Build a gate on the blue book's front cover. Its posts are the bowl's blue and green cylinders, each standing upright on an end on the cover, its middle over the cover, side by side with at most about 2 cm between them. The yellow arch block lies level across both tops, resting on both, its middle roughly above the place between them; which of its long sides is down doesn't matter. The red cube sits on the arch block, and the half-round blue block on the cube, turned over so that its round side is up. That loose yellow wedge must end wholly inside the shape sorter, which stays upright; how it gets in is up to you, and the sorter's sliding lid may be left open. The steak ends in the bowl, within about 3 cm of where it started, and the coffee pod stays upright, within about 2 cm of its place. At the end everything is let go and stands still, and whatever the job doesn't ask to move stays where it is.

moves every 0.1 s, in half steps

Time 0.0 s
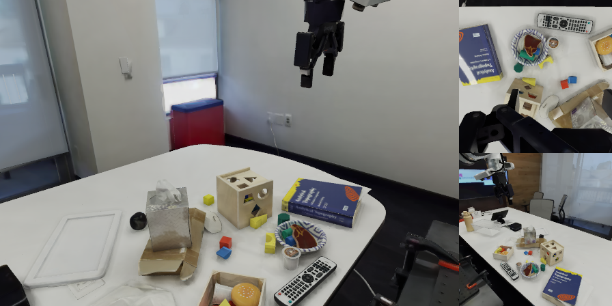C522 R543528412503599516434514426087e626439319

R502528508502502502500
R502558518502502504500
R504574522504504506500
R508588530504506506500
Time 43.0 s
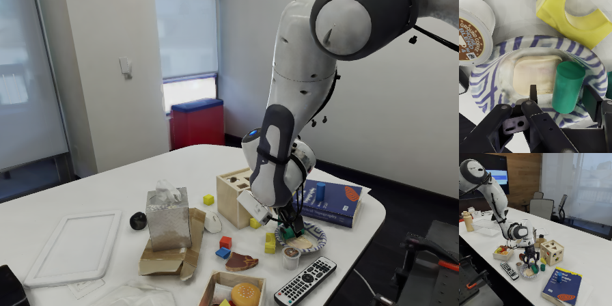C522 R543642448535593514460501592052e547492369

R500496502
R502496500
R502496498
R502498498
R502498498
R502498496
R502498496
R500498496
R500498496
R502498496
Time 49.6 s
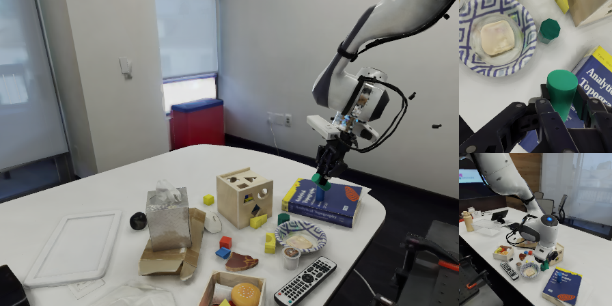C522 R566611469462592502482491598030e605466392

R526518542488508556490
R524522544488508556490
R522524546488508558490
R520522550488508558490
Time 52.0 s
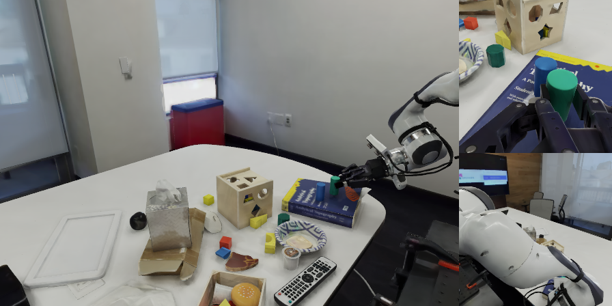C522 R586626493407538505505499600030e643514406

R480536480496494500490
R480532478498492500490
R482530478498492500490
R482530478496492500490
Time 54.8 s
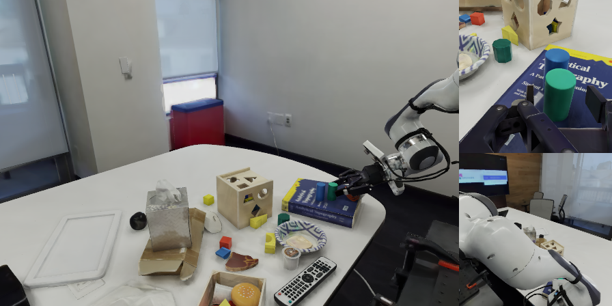C522 R584630491407538501502500600058e641516407

R536428486500502494500
R524418468498500488500
R486430442496500480500
R456450428496500472500
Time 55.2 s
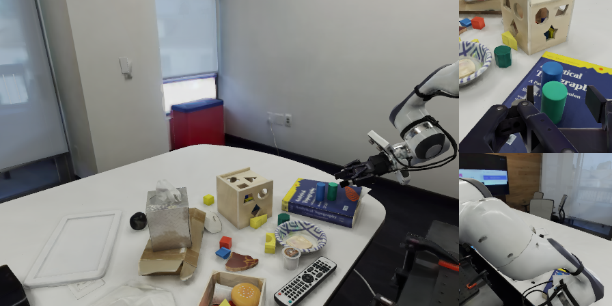C522 R586621490409541503503500600058e641506406

R432468418496500468500
R442478426498498472500
R442484424498498472500
R446486426498500470500
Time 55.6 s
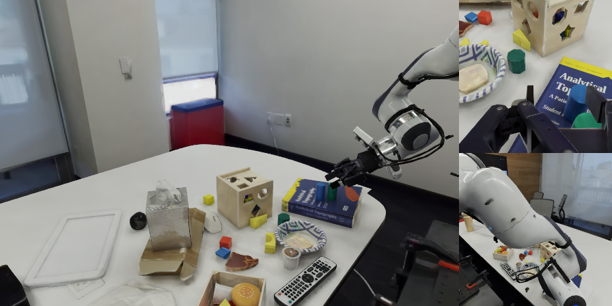C522 R577620482414552502503501600058e636494405

R442488424500500468500
R454486436500500474500
R450484436500500474500
R448484438500500472500
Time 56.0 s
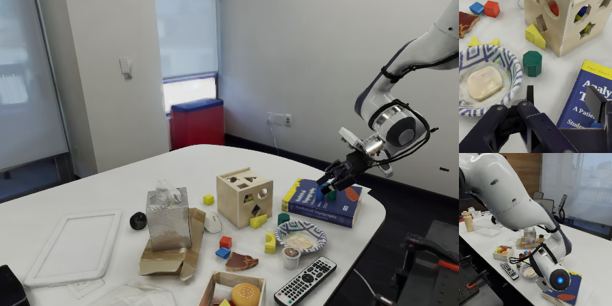C522 R567620473423563502504502600058e627484403

R442486434500500470500
R452484446500500476500
R448484444498502474514
R446482446498504474514
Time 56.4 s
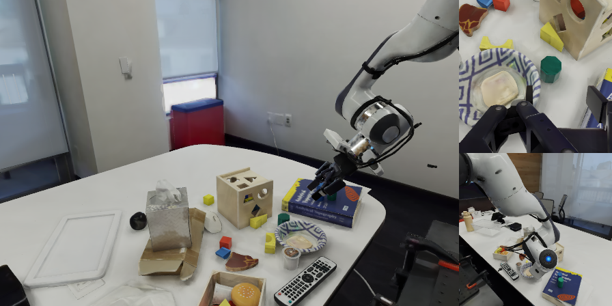C522 R558621465431573502503501600064e619478401

R438484440498504472512
R448482452498504476500e434456472
R444482450498502476500e426458470
R444482450498504474500
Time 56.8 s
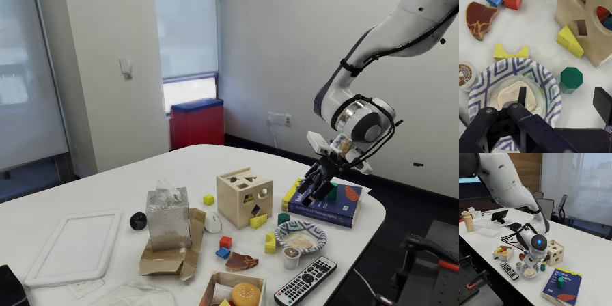C522 R548621457441580501504501600072e609473398

R440484446498504470500
R452484456498504476500
R448482454498504476500
R446482454498502474500
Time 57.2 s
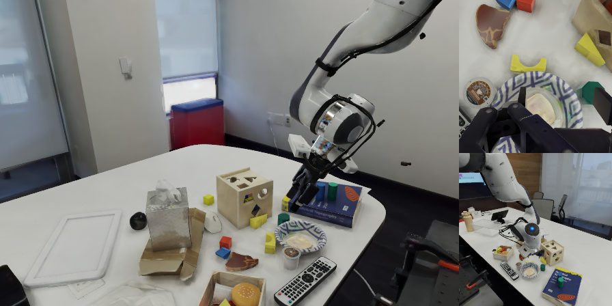C522 R539621450450586501505502600072e599471395

R442484450500502472500
R450484460500500476500
R446484456500500476500
R444486454500502474500
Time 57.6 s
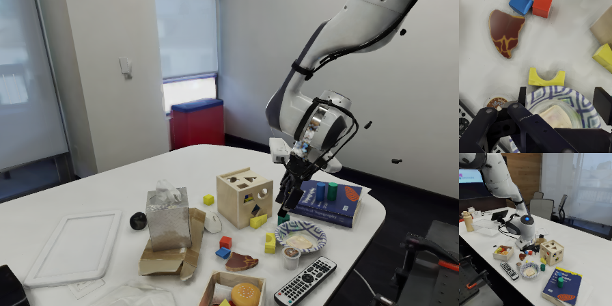C522 R529621442462592500506502600072e586468388

R440486450500502470500
R448486458500502476500
R444496454500502476500
R444506454500502474500
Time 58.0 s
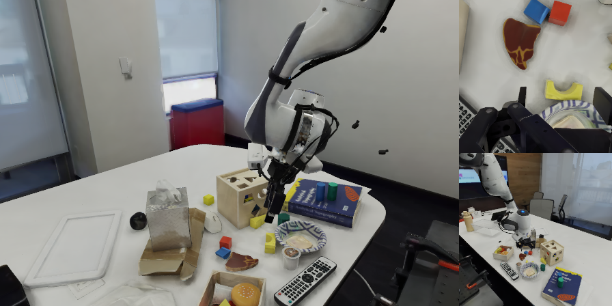C522 R520621435474596501507501600072e572468378

R444516452498502470500
R440536450496500468500
R438552456496500468500
R444562470498500472500
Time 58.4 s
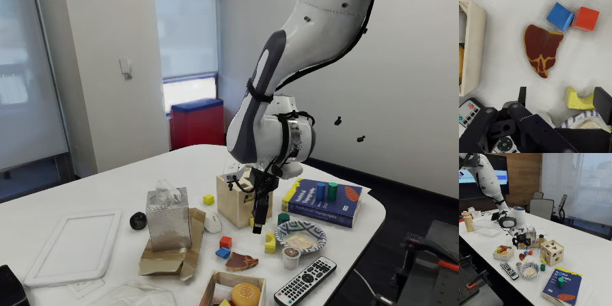C522 R512623426487599500508501600072e560470368

R456564482498500474500
R470550498498500482500
R480546506498500486500
R486542510498500490500
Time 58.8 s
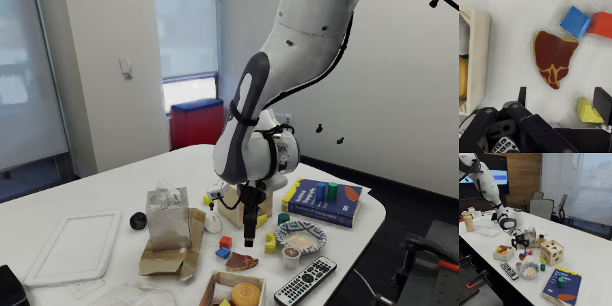C522 R508630423495600500509500600072e552476363

R488538508498498490500
R488536506498498492500
R486532502498498492500
R486530500498498492500
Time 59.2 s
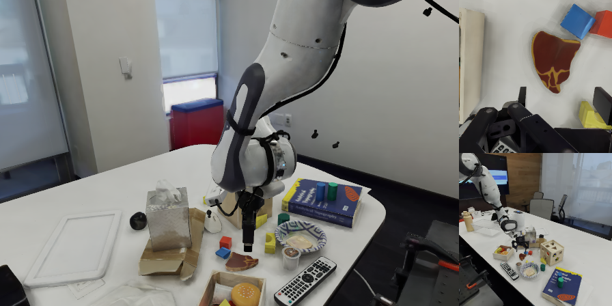C522 R508634423497600500509500600072e550480364

R486530500498498492500
R486528500498498492500
R488526502498498494500
R490520502498498494500
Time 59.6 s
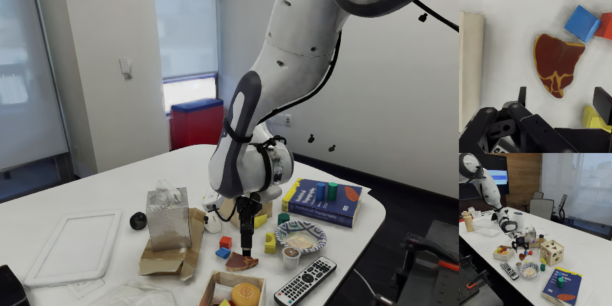C522 R507637423498600500509500600072e548482363

R492514504
R492510502
R492508502
R492508502
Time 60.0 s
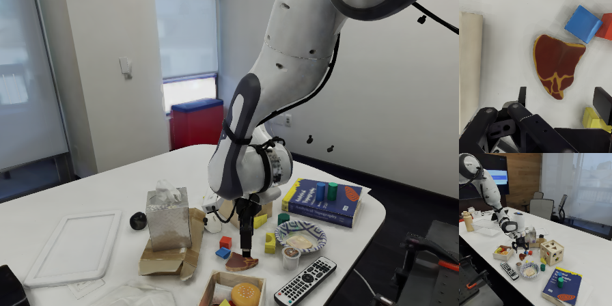C522 R507638423499600500509500600072e548483364

R492506502
R496506502
R498504502
hold
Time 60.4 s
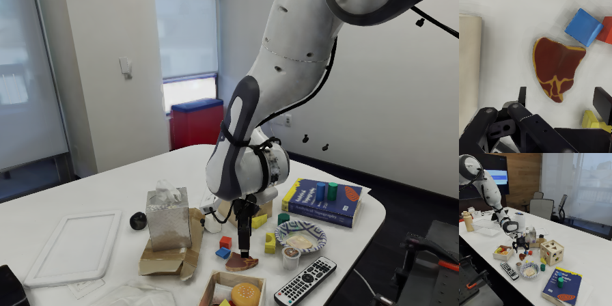C522 R506638423501600499509501600072e547484364

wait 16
R500516498
R500532498
R500544498
R500544498
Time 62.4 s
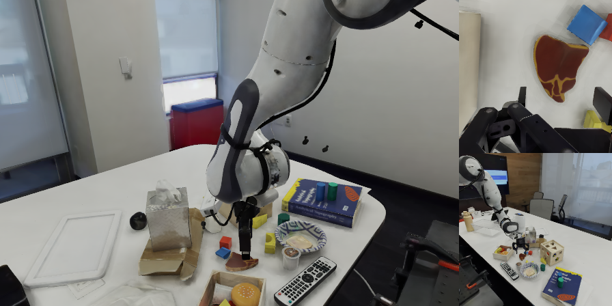C522 R507640423502600499508501600072e547486364

R494546500
R490544506502502504500
R486542508502504504500
R486542510502504506500
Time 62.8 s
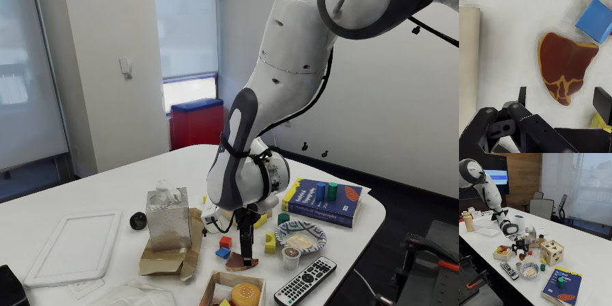C522 R508644422503600498508501600072e546488364

R486540510502504506500
R486540510502504506500
R488540510502504506500
R486534510502504506500
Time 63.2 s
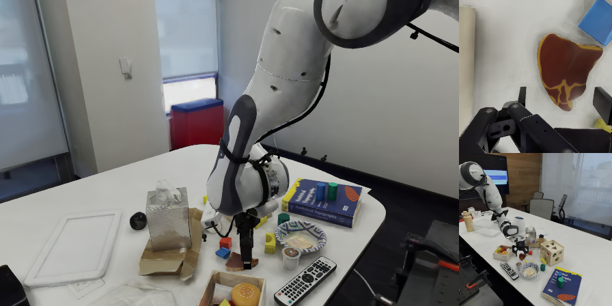C522 R508647422503600498508501600072e545491365

R486530508502504506500
R486524508502504508500
R486520508502504508500
R488518508502504508500
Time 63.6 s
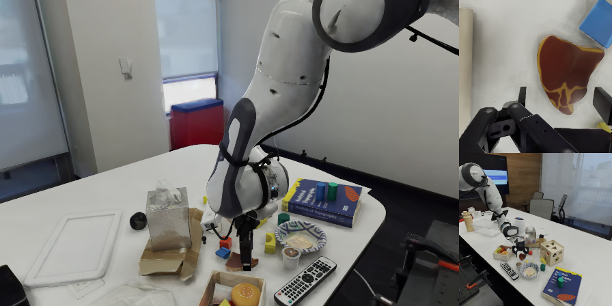C522 R507648422503600499509501600072e545492366

R488518508502504506500
R492516506
R494514504
R496508502
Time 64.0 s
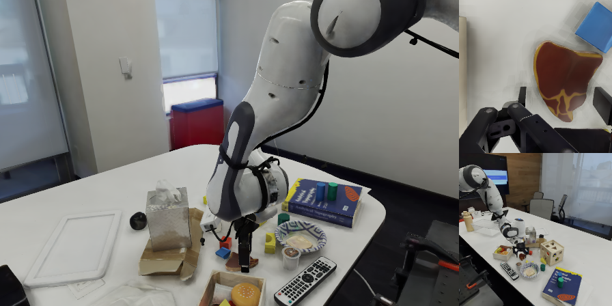C522 R506650423501600499511500599072e545493367

R498502502
hold
R500496500
R502496500
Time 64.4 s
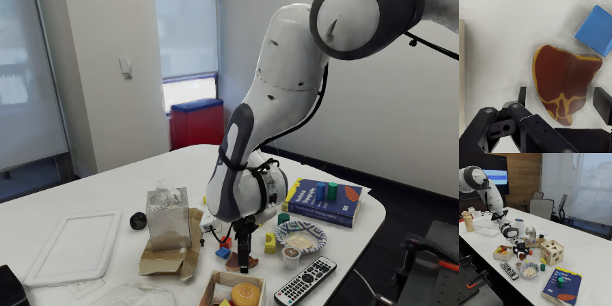C522 R506651423500600500511500599072e545494367

R502496498
R502496498
R502496498
R502496498
R502496498
R502496498
R502496498
R502496498
R502496498
R502496498
R502496498
R502496498
R502496498
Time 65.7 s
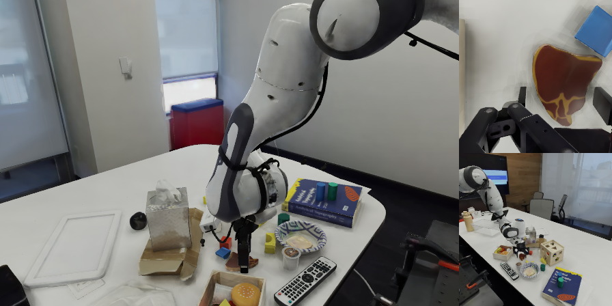C522 R505651423500600500510500600072e545494367

R502498498500500500460
R504498498500500500460
R504498498500500500460
R504500498500500500460
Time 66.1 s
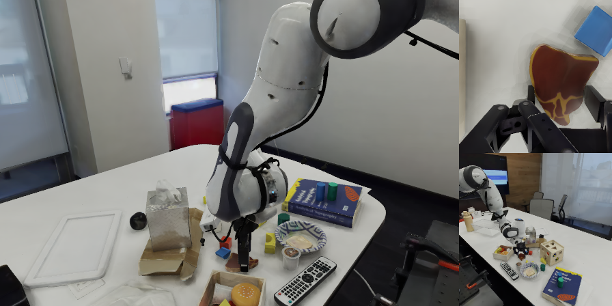C522 R506650423500600500510500599056e545494367

R502500498500500500460
R502500498500500500460
R500500500500500500460
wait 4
R498466500
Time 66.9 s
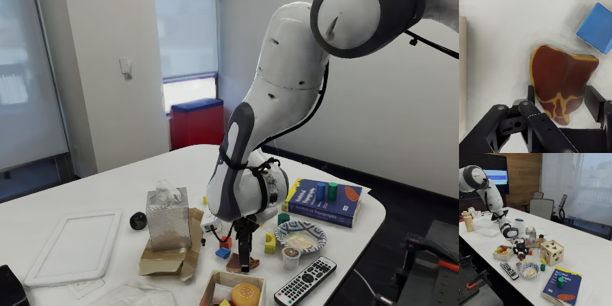C522 R506650423500600500510500599056e545494367

R498434500
R506422504500486500490
R514422502498472498490
R526438500498458498490
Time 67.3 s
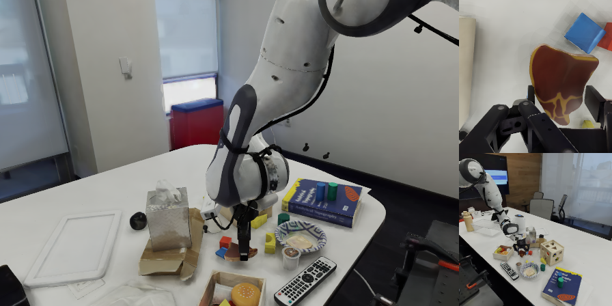C522 R505642424499600500506500600056e547488365

R534452502498448496490
R538466506498444496490
R538474510498442496490
R536482512498442496490
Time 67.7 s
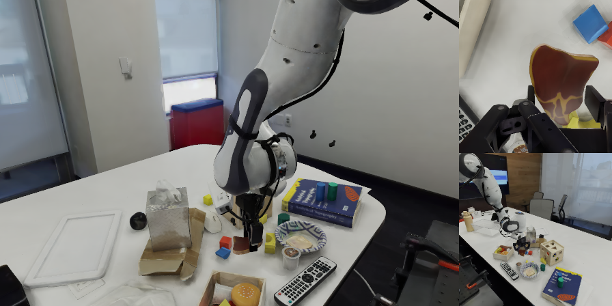C522 R510636426500600500476500597056e551481367

R534486514500442498490
R534490514500442498490
R534494516500440500490
R534496518500440500490
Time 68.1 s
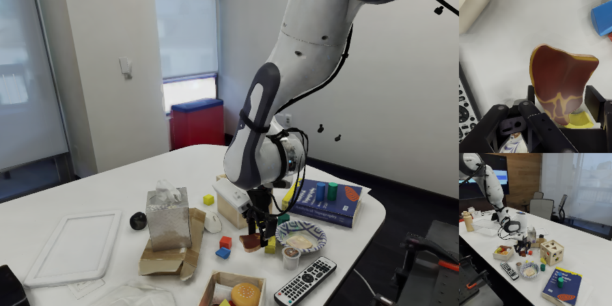C522 R515635428501600499449501586056e555479371

R534498520502440502490
R534498522502442502490
R534498520502442500490
R534498520502442500490
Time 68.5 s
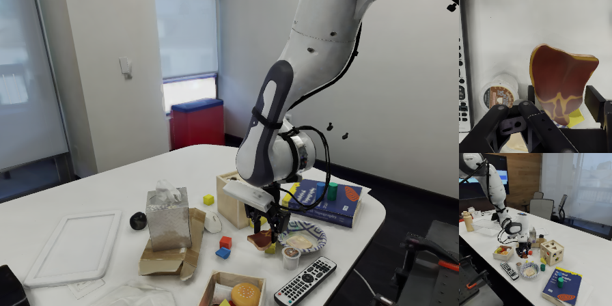C522 R521635431501600499427501568056e559477375

R532498520502440500490
R532498520502440502490
R534498520502440502490
R534498520502442502490
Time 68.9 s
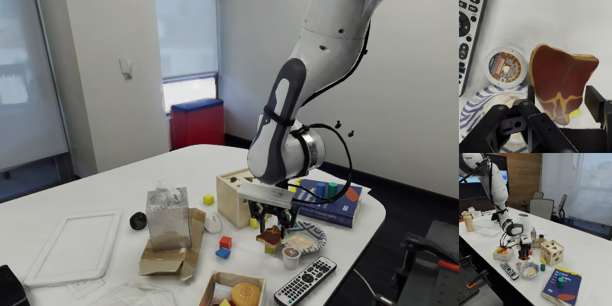C522 R526634433501600499410501544056e564477379

R534498520502442500490
R532498520502442500490
R532498520502442500490
R532500520502440502490
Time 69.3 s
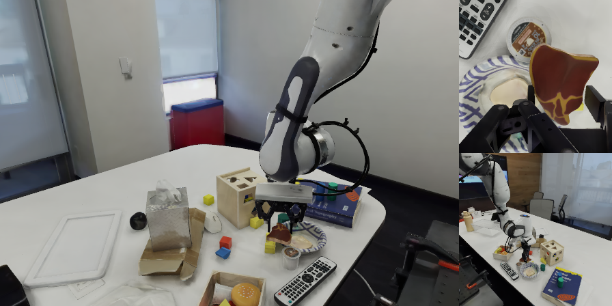C522 R532634436501600499401501516056e569476383

R532500520502440502490
R532500520500442502490
R532500520502442502490
R532500522502442502490
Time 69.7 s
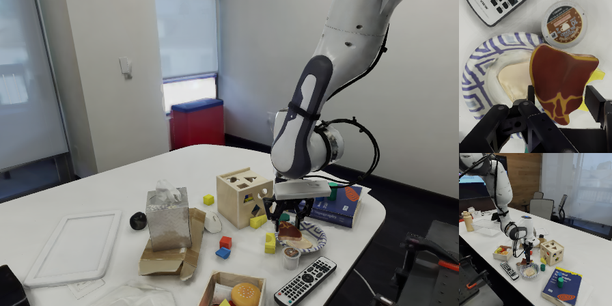C522 R536634439501600499400501491056e573475387

R532500520502442500490
R532504520502442500490
R530506520502442502490
R528512520502442502490
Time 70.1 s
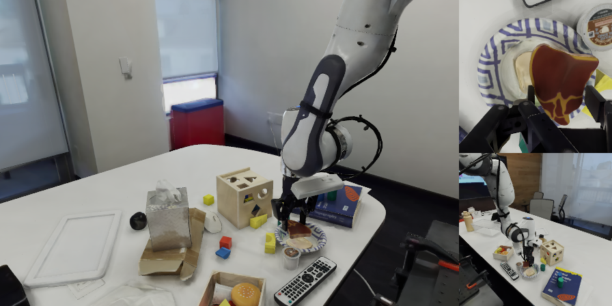C522 R542635441501600499407501463056e579475390

R528518520502442502490
R522534516502454502490
R512548512502468502490
R502554510502478502490
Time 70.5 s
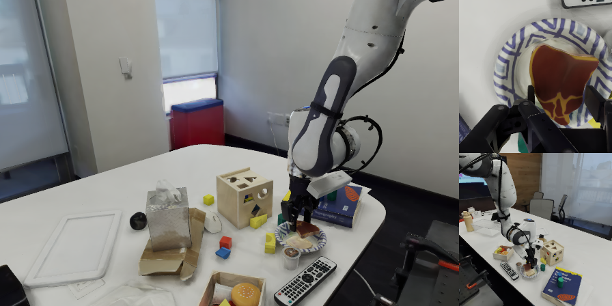C522 R547636443501600499419500441056e583476393

R494558508502488502490
R490556512502492502490
R488550516
R488548518
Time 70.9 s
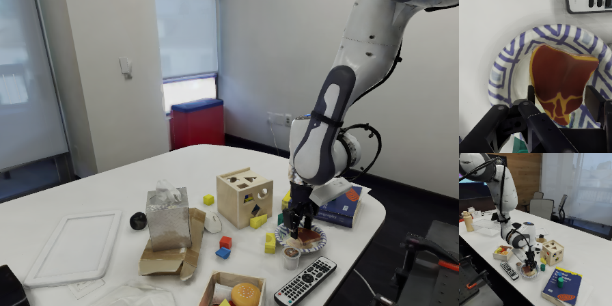C522 R547641442501600498421500438056e582480395

R488544520
R490544518
R490544518
R492540518
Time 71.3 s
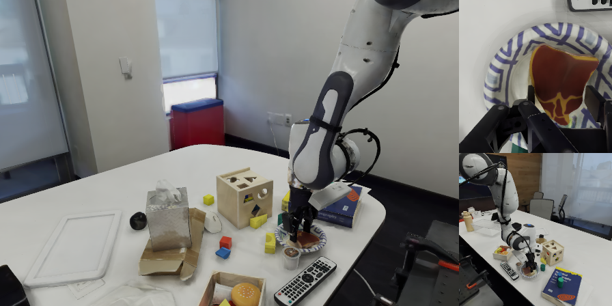C522 R547644442500600498422499438056e582482396

R492534518
R492530518
R494526518
R494524518
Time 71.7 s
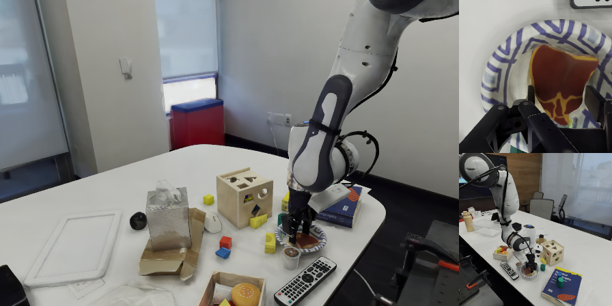C522 R546646442500600499422499437056e581484397

R496522516
R498516512
R500510506
hold
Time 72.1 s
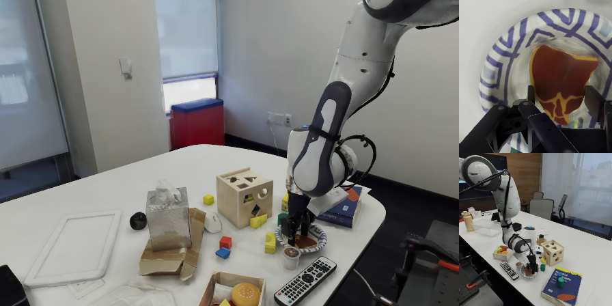C522 R546648444500600500423500436056e581487398

hold
R500496498
R500496498
R500496498
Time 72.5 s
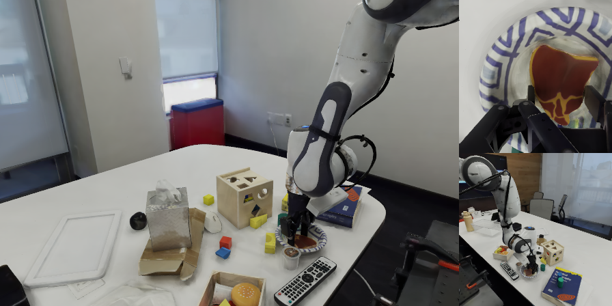C522 R546649444500600500422500437056e581487398

R500496498
R500496498
R500496498
R500496498
R500496498
R500496498
R500496498
R500496498
R500496498
R500496498
R500496498
R500496498
R502496498
R502498496
R502498496
R502500494
R502500496
R502498496
